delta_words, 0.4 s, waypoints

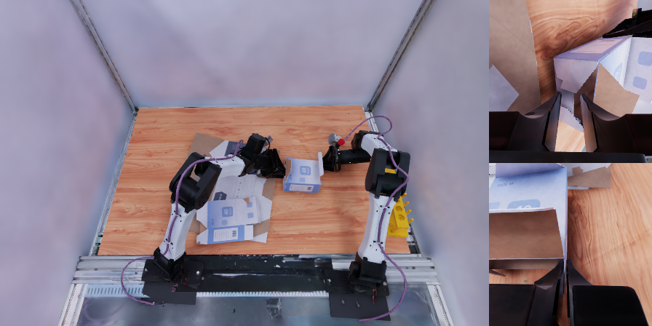R 280 926 564, -96 28 7, 11 13 99, 2. L 139 920 527, 79 57 23, 60 -79 -10, 28. Camera 953, -2 85 53, 100 2 0

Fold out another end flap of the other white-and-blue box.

R right 0 tipaway 0 close 2 L down 5 tipnear 1 tipleft 1
